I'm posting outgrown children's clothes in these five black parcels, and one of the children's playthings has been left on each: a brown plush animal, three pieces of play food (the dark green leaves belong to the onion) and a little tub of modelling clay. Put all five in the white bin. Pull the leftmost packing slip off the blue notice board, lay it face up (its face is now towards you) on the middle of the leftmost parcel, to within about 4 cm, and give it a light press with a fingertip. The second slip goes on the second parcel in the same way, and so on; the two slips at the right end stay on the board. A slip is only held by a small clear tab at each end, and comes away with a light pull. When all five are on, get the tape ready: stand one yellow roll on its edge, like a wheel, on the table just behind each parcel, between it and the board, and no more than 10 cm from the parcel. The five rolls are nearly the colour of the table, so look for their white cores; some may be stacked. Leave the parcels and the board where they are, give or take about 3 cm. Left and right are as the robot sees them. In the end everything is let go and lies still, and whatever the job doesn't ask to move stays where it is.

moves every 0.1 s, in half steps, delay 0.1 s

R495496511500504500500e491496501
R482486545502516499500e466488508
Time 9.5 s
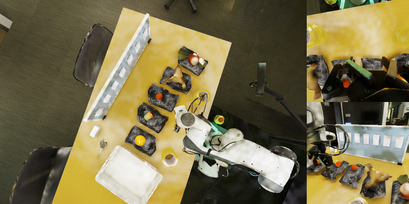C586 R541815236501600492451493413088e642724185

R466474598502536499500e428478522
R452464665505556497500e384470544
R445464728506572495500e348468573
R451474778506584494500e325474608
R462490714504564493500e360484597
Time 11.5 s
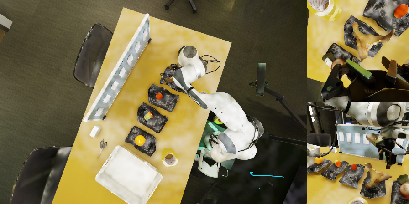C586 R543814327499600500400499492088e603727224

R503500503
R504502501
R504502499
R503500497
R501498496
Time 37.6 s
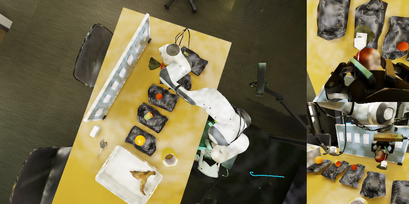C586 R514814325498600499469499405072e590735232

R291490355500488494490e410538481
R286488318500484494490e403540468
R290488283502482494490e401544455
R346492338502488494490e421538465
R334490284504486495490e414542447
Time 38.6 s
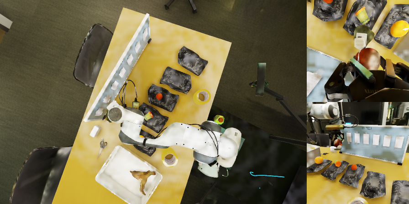C586 R448808237499600497499497400071e566742211

R434494258507488496490e442544417
R451492243507486496490e449546407
R464492213507484496490e452550396
R477496288507490496490e460544419
R490498298509492499490e468542419
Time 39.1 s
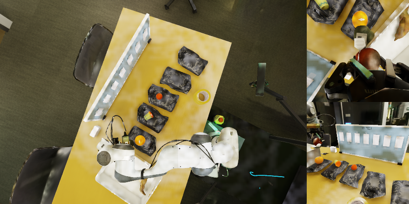C586 R441805184500600496513496401071e560746195

R500498322509494499490e473540425
R508498331509494499490e478540427
R511498349509496499490e481538432
R507502395508498500490e484532449
R499504449508502500490e485528468
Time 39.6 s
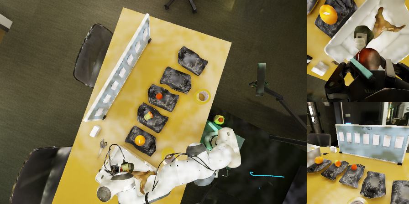C586 R444803151500600496521496402071e558749184

R492506491508506500490
R489506509508508500490
R491506510509508499490
R492508506509506499490
R493508502509506499490
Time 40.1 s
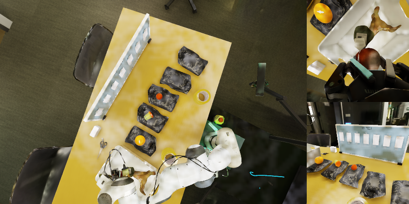C586 R444803150501600497521497402071e558751181

R492506500506504500490
R492504498504504501490
R495500496
hold
R502496501
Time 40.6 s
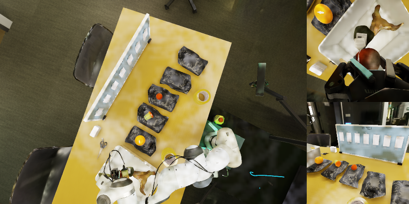C586 R442805150500600500518500402071e556753180

R503496503
R503498503
R503500503
hold
hold
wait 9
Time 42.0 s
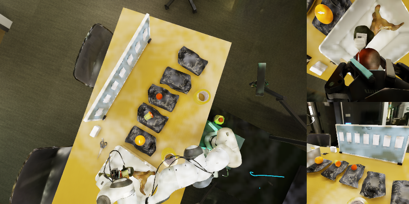C586 R443805150500600500518500402071e556753180

hold
hold
hold
R497530497
R497562497
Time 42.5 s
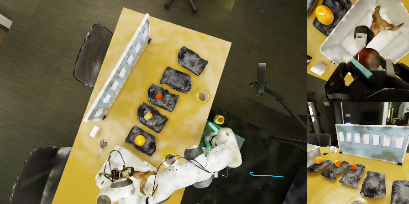C586 R443805150501600500518500402071e557752180

R497580497
R499594498
R501596498
R501588498
R501586498
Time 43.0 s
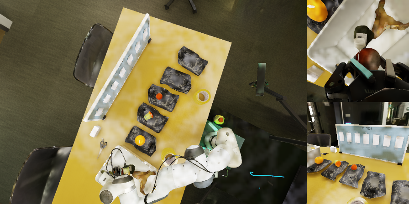C586 R443822150501600500518500402071e557751181

R501586498
R498584499
R498586499
R496590499
R492580498
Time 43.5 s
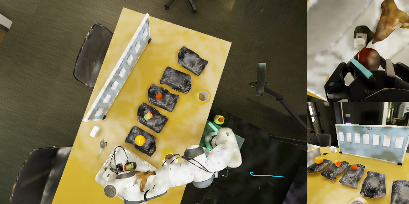C586 R444838150502600500519500402071e557751181

R489574497
R484568497
R482548497
R480530496
R480514496499500504517
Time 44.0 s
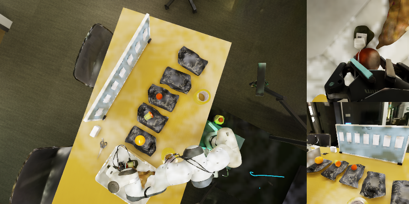C586 R445849151502600500519500402071e556752181

R478506496499500504517
R478506496499500504517
R478506496499500504511
R480506496
R484506497
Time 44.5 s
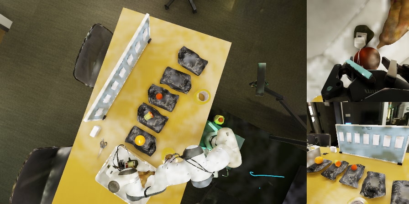C586 R444849150501600500519500402088e556753181

R487506496
R490504497
R494502498
hold
hold
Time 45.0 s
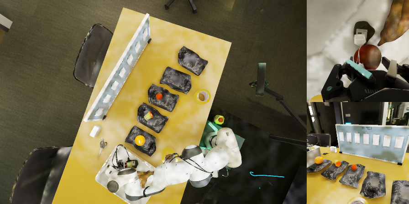C586 R442850150500600500519500402088e555755180

R504496499
R504470499
R506444500
R509406505
R517376512501502496500
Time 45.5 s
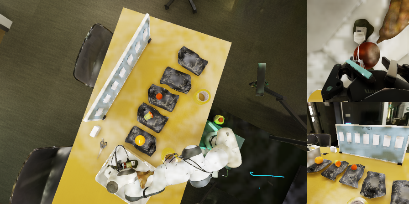C586 R441846149499600499519499402088e556753181

R530356526501506496500
R539350537501510496500
R555362561501516496500
R568378579502522494500
R576412588502526494500
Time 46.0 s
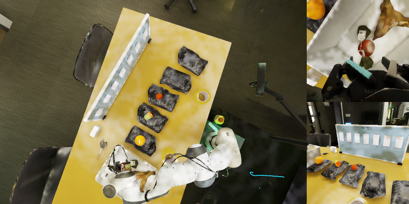C586 R443820156498600499514500401088e561747184

R581442590502526494500
R585464584500526494500
R590480582500528494500
R590488582498528493500
R589490579497528495500
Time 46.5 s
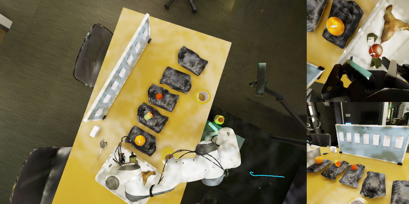C586 R451811173499600501500501400088e570738189

R587492579497528497500
R585494578496528501500
R583496578496528501500
R583500578496530501500
R582502575495528503500
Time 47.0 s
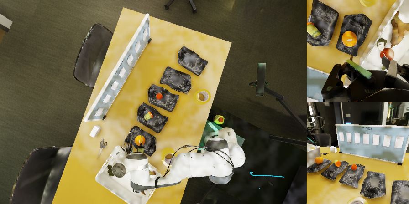C586 R461810189501600502486502401088e579731194

R576504567495528503500
R565504549495522503500
R553518531495518503500
R543528517495514503500
R536536511495512503500
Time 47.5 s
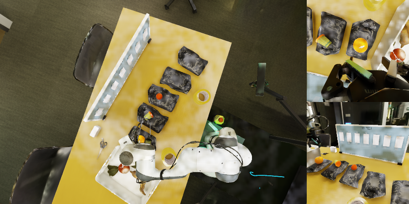C586 R468811200501600502476502403088e586727197

R533534508496512501500
R531528507496510501500
R529520507495510503500
R527516506497510503500
R527516506497510503500
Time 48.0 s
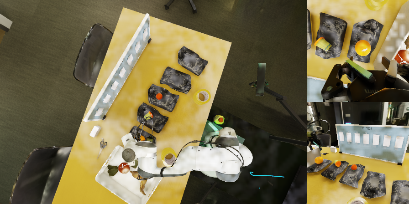C586 R470817202501600502474502403088e587727197

R527516506497510503500
R527512506497508503500
R525508506495508503500
R524502503495508503500
R523498501495506503500
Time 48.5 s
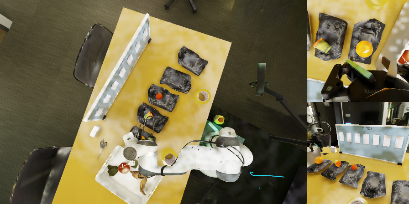C586 R471820203501600502473502404088e587727197

R521498498495506503500
R520498498495506503500
R520498496496506501500
R516498496
R508500494
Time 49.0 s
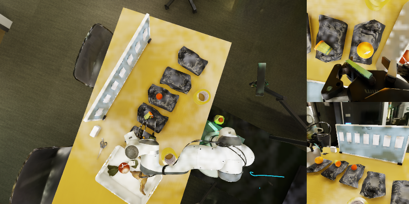C586 R473819203501600500470500404088e589726198

R502502494
R497502495
R497502497
R496502499
R496502501
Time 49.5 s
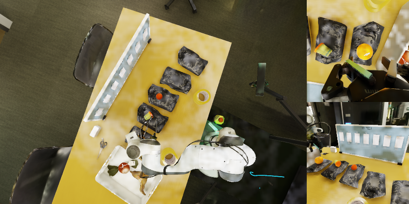C586 R474819203500600499470500405088e590725198

R495502503
R495502503
R496502501
R496502501
R496502501
R496502501
R496500501
R496500501
R496498501
R496498501
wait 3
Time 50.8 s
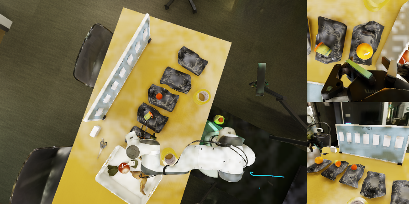C586 R474819203500600500470500405088e590726198

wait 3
R502530501
R500560500
R500574500
R500584500
R502584501
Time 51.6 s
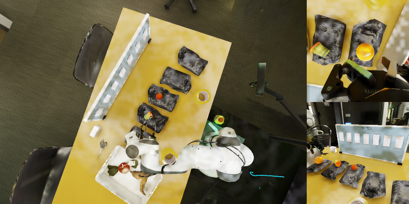C586 R473827203501600500470501405088e587727197

R504572501
R506560500
R506550500
R506546500
R506532500
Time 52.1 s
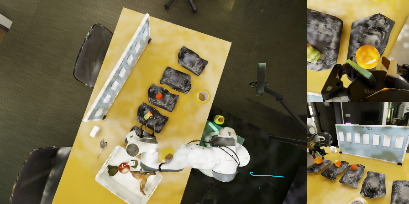C586 R472839203502600501470501405088e583729197

R508520500
R506508500499500504460
R506502500499500504460
R508502500497500503460
R509502499498500501460
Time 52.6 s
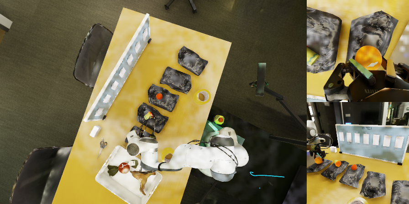C586 R472841203501600501470501405069e582729197

R511500499498500501460
R509498499499500502460
R509498499499500502460
R509498499498500499460
R508498500
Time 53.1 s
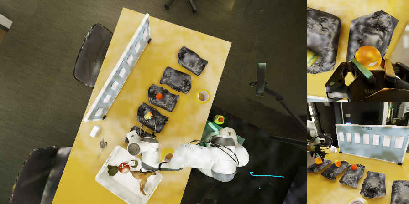C586 R473842203500600500469500405068e582729197

R504498499
hold
hold
R500466500
R500434500500498500490
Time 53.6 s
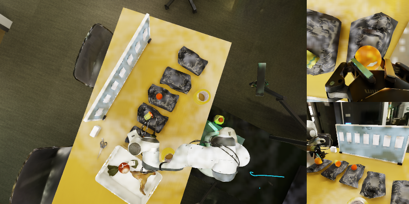C586 R473841203500600500469500405068e584728197

R497390491502492501490
R495354482502486501490
R489342461504474501490
R485346445505462504490
R481370432509454505490
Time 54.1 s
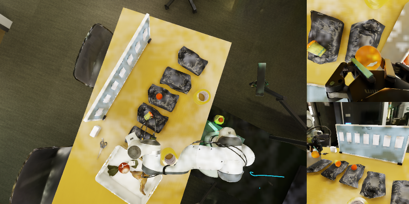C586 R472819198497600498479497402068e590726197

R477394426511448503490
R475414425513446504490
R472424427513446504490
R471434431515446505490
R470438432515446507490
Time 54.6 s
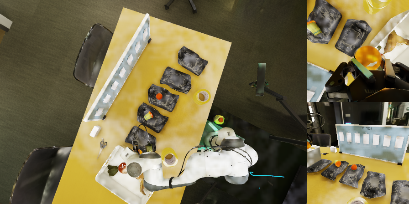C586 R469801181491600498513499401068e594724195

R468446432515446507490
R467454429515446507490
R465466429515444507490
R461476428515444507490
R460492427515446507490
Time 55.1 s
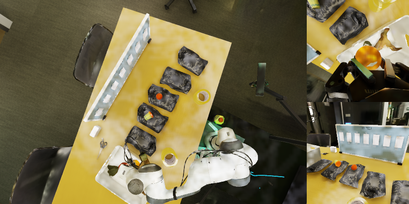C586 R466792166485599497546504411068e593725192

R456504426515446507490
R451522422514446508490
R447534421514446510490
R444550424513448512490
R444560429511452512490
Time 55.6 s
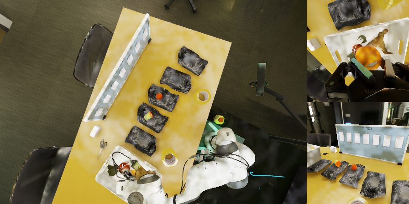C586 R463795151482598495573510432068e589726189

R449558442509460511490
R452566452510466509490
R453574456510470509490
R455582455510470509490
R461568463508478509490
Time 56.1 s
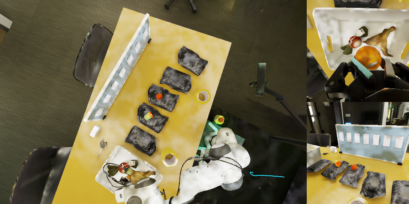C586 R458807141480598493586514451068e583729186

R462574467508482507490
R461578471506484506490
R457586470506482506490
R461574476506486506490
R461578478506488506490
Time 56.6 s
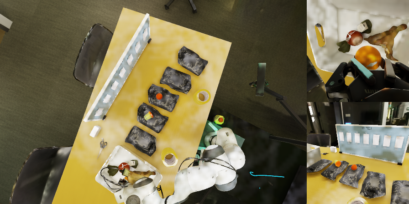C586 R454820136479597491590516460068e577733184

R461582478506490506490
R459592477506490506490
R465576479506492506490
R464580481505492506490
R465576483505494506490
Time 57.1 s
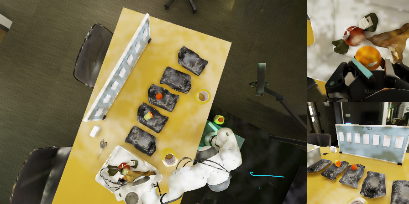C586 R451834133479597491592517463068e571738182

R465572485505494506490
R467566486505496504490
R466556488505496504490
R468540488505496506490
R468532488505496506490
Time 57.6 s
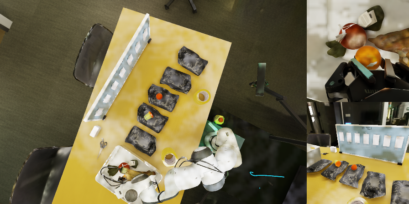C586 R449845132479597491592517465068e566742181

R469528491505498506490
R469528491505498506490
R469528491505498506490
R469530491505498504490
R469530493505498504490
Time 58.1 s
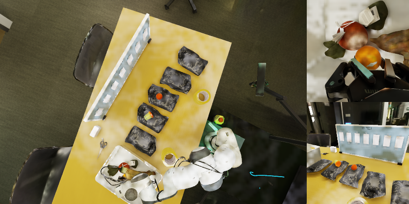C586 R448848131479597491592517465068e565743180

R469528493505498504490
R471522493505498506490
R473518494505498506490
R475514494506498506490
R475512494506498506490
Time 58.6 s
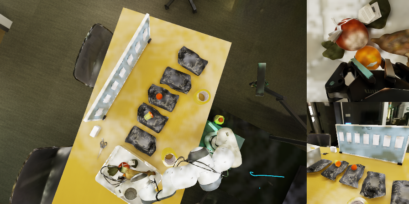C586 R447850131479597491592517465068e563745180

R475510494505498504490
R476510495505498504490
R479510494
R485510495
R490506497
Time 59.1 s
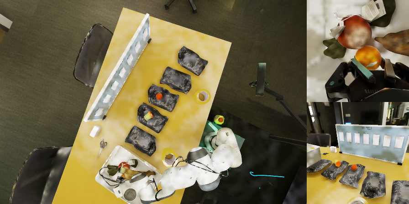C586 R444852130477597492593519467068e562746179

hold
hold
R504496501
R506496502
R508498502
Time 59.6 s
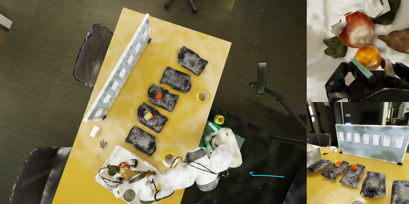C586 R443852130477597492592520466068e561748178

R508498502
R508498502
R508498502
R508498502
R508498502
R507498504
R507498504
R507498504
R507498504
R505498504
R504498501
hold
